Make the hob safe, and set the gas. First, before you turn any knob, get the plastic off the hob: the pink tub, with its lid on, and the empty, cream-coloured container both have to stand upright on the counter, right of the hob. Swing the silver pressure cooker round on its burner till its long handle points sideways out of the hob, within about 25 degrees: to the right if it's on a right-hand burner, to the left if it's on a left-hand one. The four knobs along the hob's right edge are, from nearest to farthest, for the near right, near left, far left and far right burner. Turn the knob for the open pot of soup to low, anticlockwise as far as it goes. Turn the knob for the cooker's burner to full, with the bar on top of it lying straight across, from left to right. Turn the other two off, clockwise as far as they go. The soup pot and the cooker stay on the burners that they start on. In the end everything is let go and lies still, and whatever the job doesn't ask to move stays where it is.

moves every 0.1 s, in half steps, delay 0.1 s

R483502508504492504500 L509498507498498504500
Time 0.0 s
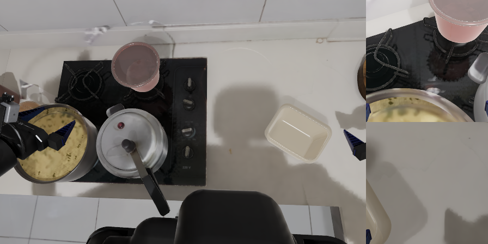C574 R607681293472559576594500535104e617650178 L400654298533560573592498460104e381631187

R467504517507486507500 L519494514497498508500
R433508532511474513500 L541490528495498514500
R404510545517462514500 L550488540494496519500
R386510551517460512500 L556492545492500519500
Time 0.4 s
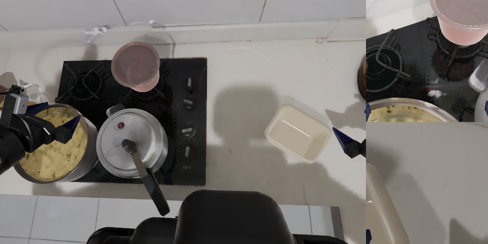C574 R596682298457552574587502549104e618653183 L405653302526565572593504463104e380626193

R382508553515462511500 L552496543490504517500
R376504550511464507500 L544502540489506515500
R376502548508468503500 L536504541491508511500
R374498546508472497500 L532510539493510507500
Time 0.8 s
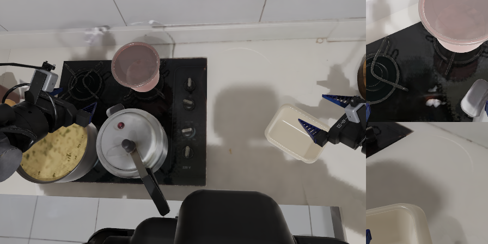C574 R572683308435541564571501571104e621658198 L415653311520572566591511460104e380618208

R374498546506474495500 L526512538493512507500
R371494540503474494500 L519518534490514505500
R373492542501476490500 L517520533490516501500
R373490542501480488500 L513524533492518499500
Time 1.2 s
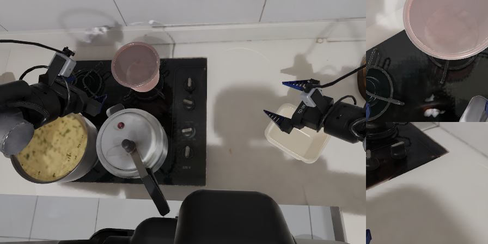C574 R546683317426542553557496582104e621656219 L421655319523577560586513450104e381615220

R373488540499480488500 L509526533492520499500
R371486536497480486500 L505528530492520499500
R371484538495484484500 L503530530494520499500
R371482538493486485500 L501532528494522497500
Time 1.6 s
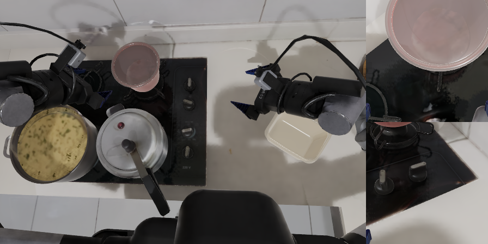C574 R521681325425551542545494589104e611656245 L423660325533580551576509436104e384614229

R373482536492486483500 L499534528493524495500
R373482538490488483500 L494536527493524495500
R373482538488488483500 L492538525493526495500
R381482535486490481500 L490536525495526494500
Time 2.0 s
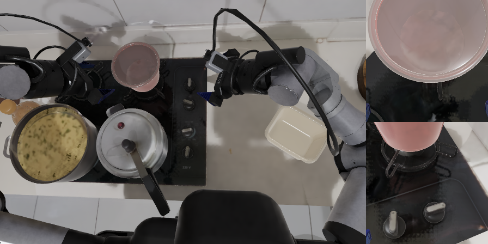C574 R494678332428562531536495593104e588651267 L424667330545580540562504422104e387615238

R389482534486492481500 L488536523495524494500
R420486526491496487500 L490526517495516494500
R447492517493500493500 L493518513498508496500
R479498512 L497506506
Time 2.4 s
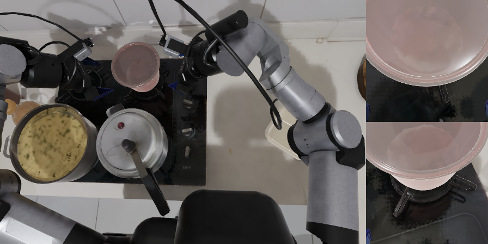C574 R474675338434572522530499595104e561641277 L423673334554579530549500413104e391618248

R492500503
hold
hold
hold
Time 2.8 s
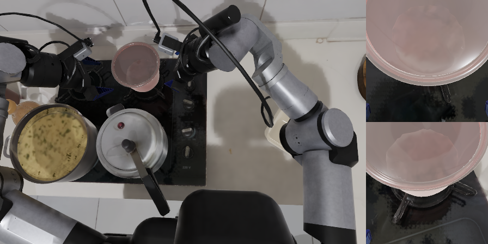C574 R473675338434572521530500595104e557640277 L423673334554579530549500413104e392619250

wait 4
R488508501 L506510503
R476516504 L513520505
R450532507 L527540510
R437542510 L535556513
R438546508 L537560511
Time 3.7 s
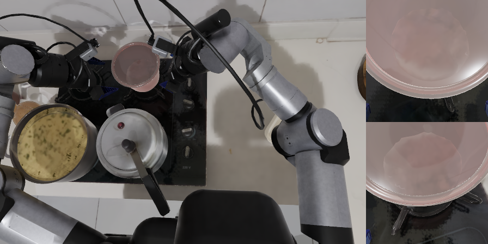C574 R466679340434572521530500595104e551641277 L426678336554578531549501413104e392620251

R451542513 L533556511
R467530511 L525540510e503528514
R480520506 L516528504e501528510
R490508505500500500466 L510510503500502498467
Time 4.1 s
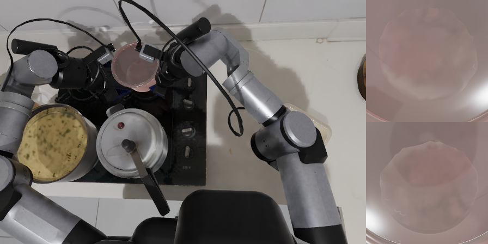C574 R457687341434572521531500595104e541642276 L432688339554579530549500413104e393624254

R494504501500500500466 L506506501500502500467
R496498500500500500479 L500502500500500500479
R492496499500498502494 L506500497500500498493
R492486499 L508492497
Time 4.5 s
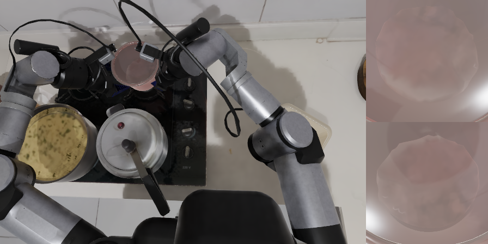C574 R457689342435573521531500595072e539642275 L432689339553579530549501413073e393626254

R492480497 L510484497
R492464499 L508470499
R492454499 L508460499
R490456501 L506462501
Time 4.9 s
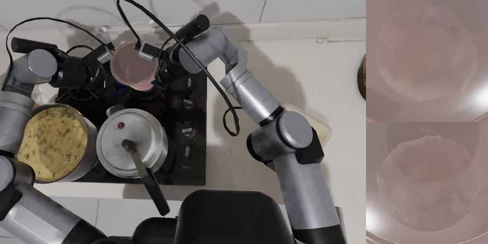C574 R457686342435574520530500595072e538640275 L432686339554579530549500413073e393625254

R490468501e498474498 L506472501
R492480499e500482500 L508484499
R494488501 L510490501
R492494501 L508492501
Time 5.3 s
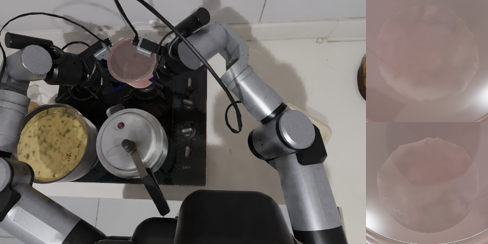C574 R457681342435573520530501595072e538636275 L431682339553579530549500413073e393623254

R492494501 L508494501
R492492501 L508494501
R492492499 L508494499
R492494499 L508496499
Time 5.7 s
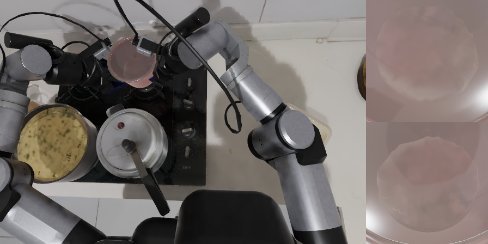C574 R457681342435573521531500595072e538636275 L431682339554579530549500413073e393623254

R494494499 L508496499
R494494499 L508496499
R494494499 L508496499
R494496501 L508496499
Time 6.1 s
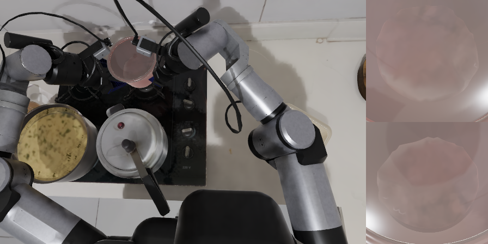C574 R457681342435573521530500595072e538636275 L431682339554579530549500413073e393623254

R494496501 L508496499
R494496499 L508496499
R494494499 L508496499
R494494499 L508496499
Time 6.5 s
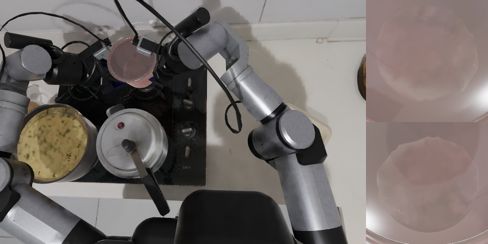C574 R457681342435573521530500595072e538636275 L432681339554579530549500413073e393623254

R494494499 L508496499
R494494499 L508496499
R510494501 L524496502
R528494503 L543496504
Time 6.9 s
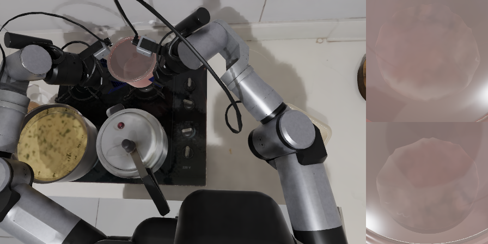C574 R458681342435573521530500595072e540636275 L432681339554579530549500413073e394623254

R567498504500502500500 L579498507500504500500
R593498503 L605500508
R613504502 L625502506500506500500
R612506498500500502500 L627504504500506500500
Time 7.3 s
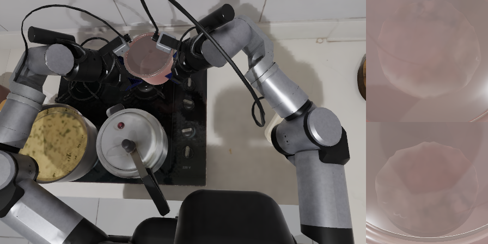C574 R474680344436573522532500595072e555639277 L448681340554579529548499413073e397622257

R614510493 L627508500
R612512492500502502500 L626512498502506500500
R611516488 L626516496502506500500
R611518486 L626518492
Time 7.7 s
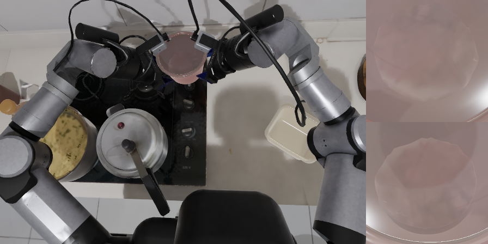C574 R499683343436573524534499594072e576644274 L473684341554579528546499411073e406622265

R611522484498500502500 L626522490
R611524482e569530461 L623524488502506500500
R609528480498502502500e564532458 L623526486502506500500
R607528480 L621526489
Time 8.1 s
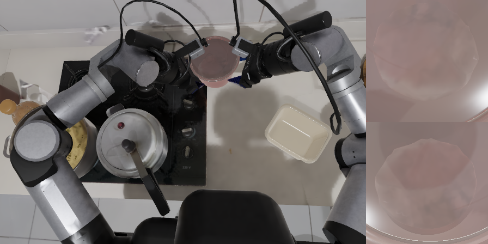C574 R523688341436573524535500594072e591648266 L497689338554580526544499410072e418622272

R595534481 L609532488
R581540482500502502500 L595538489504504498500
R547546488 L562542494
R519546492 L534542499
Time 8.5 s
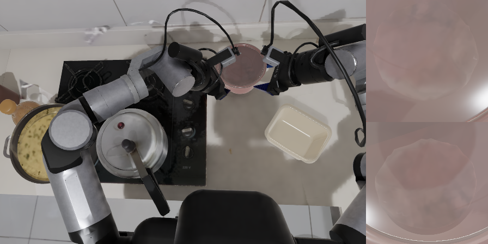C574 R543697338437573525537500593072e601652259 L517697336555580526543500410072e431624277

R500532496 L514534501
R494522497 L506522501
R498510496500498502508 L498508500502500498507
R503506494498498502508 L494504497500500498507
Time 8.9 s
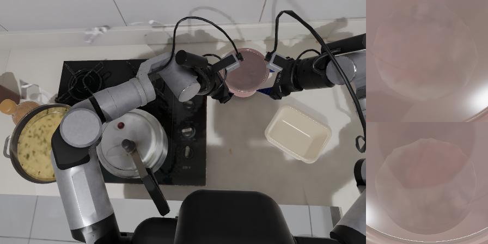C574 R545703337437573526537499593073e602655256 L519703335555579526543500410074e433627278

R505500493498498502505 L490502497500500500505
R512502495e500512496 L486502501
R512504495e500512496 L486502503
R508506495 L489502507
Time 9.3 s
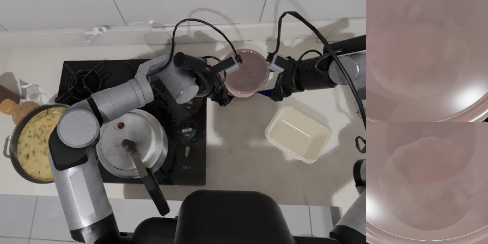C574 R545702336435572525536500593079e603656256 L519703334556579525542499409079e432627278

R506506497 L493504507
R506506497 L493504507
R506506497 L493504507
R506506497 L493504507
R504504498 L493502507
